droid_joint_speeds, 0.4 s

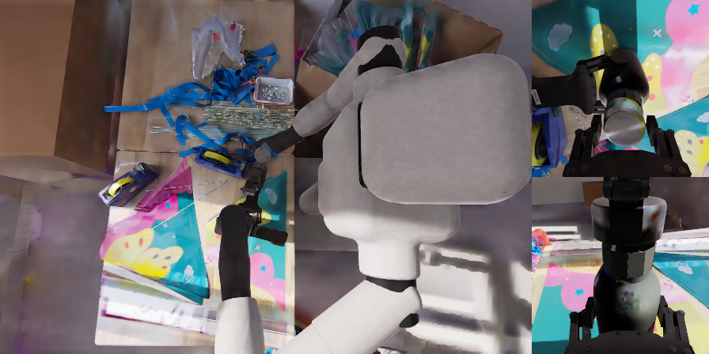R joints 2 10 -38 -61 4 -27 42, 296 112 130, 22 97 -14, 97 -22 0, 67. L joints -97 34 124 -114 20 -23 -58, 297 116 232, 0 0 -100, 28 96 0, 52. Camera 226 105 1126, 0 -17 -99, -100 -2 0

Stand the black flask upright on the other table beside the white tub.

[0.00, 0.00, 0.00, 0.00, 0.00, 0.00, 0.00, 0.64, 0.05, -0.03, 0.03, 0.06, 0.16, -0.12, 0.10, 0.84]
